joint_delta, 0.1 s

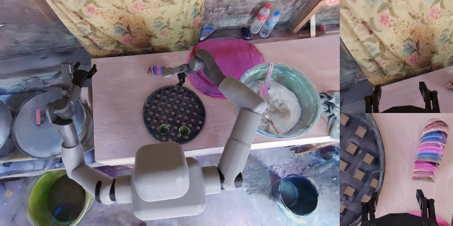R joints 102 29 -119 -65 43 10 53, 570 -105 76, 19 38 -91, 95 15 26, 72. L joints -27 44 -8 -109 -49 61 -7, 570 332 300, 94 -24 -25, -25 -97 -3, 72. Camera 33 -23 1135, 29 -2 -96, -10 -99 -1

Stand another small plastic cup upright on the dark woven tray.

R445492551586498461520501
